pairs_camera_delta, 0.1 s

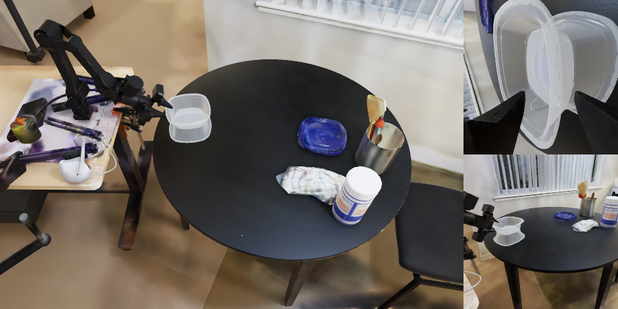R -262 -176 1361, 80 24 55, -57 59 58, 47. Camera 1077, 0 -62 -79

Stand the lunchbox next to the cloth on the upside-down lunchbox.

position x=-6 y=-1 z=-3 rotation rx=+0.0 ry=-0.1 rz=+0.1 grip=+29
